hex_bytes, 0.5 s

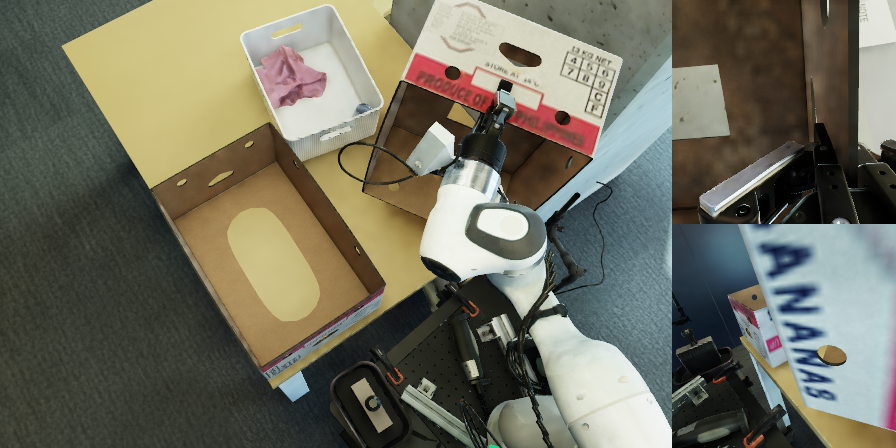R 290 835 566, 37 -1 93, 14 -99 -7, 6. Camera 1509, 1 93 36, 100 -1 0

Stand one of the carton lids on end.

7D6477A3B7F58716EFFFE
